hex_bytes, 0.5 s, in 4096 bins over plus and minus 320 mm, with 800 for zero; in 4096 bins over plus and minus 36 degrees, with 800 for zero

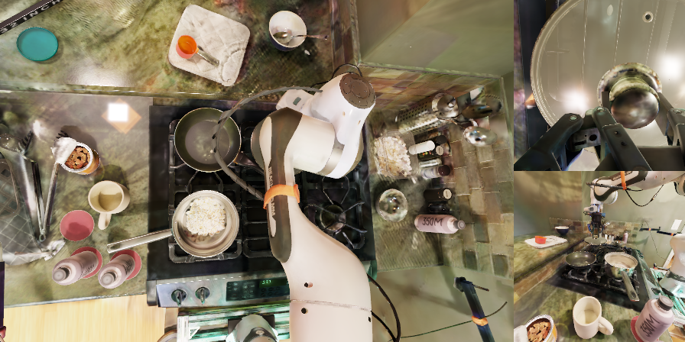R 250 727 188, -1 100 -1, 12 0 -99, 44. Camera 929, 22 96 14, 97 -23 0

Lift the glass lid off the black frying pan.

96E8148288038098DCF58
